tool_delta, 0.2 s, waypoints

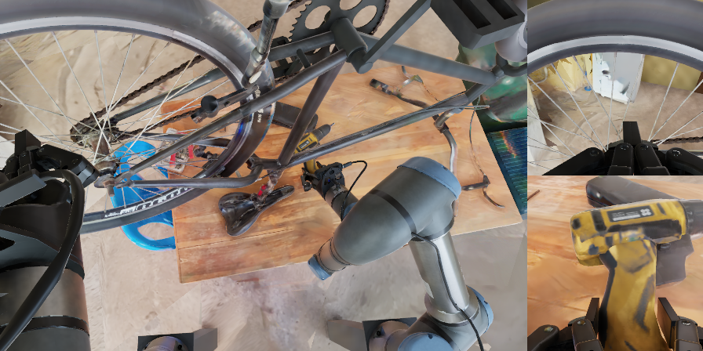R 165 1110 447, -33 58 74, 92 0 40, 51. L -246 324 157, -41 31 86, 89 -8 45, 0. Camera 1168, 0 94 35, 100 0 0

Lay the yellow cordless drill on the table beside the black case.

R496501502500499500459 L500500500500500500501
